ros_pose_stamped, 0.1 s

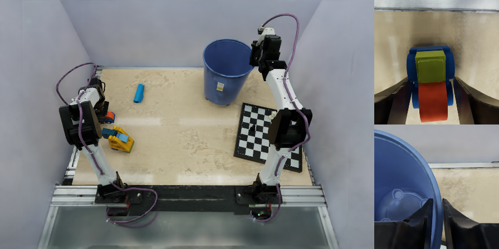R 583 -300 260, 89 0 -45, 0 -100 0, 14. L 391 446 27, 7 41 -91, 100 0 7, 57. Camera -157 16 958, 48 -1 -88, 0 -100 1
right_pose: {position: {x: 0.5828, y: -0.3002, z: 0.2596}, orientation: {x: -0.851, y: 0.000, z: -0.526, w: 0.001}}
right_gripper: {position: 0.0145}
left_pose: {position: {x: 0.3912, y: 0.4461, z: 0.0271}, orientation: {x: -0.685, y: -0.697, z: -0.173, w: 0.123}}
left_gripper: {position: 0.0568}

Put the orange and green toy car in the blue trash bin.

right_pose: {position: {x: 0.5828, y: -0.2981, z: 0.2605}, orientation: {x: -0.851, y: -0.005, z: -0.526, w: 0.005}}
right_gripper: {position: 0.0000}
left_pose: {position: {x: 0.3914, y: 0.4460, z: 0.0270}, orientation: {x: -0.685, y: -0.697, z: -0.173, w: 0.123}}
left_gripper: {position: 0.0160}
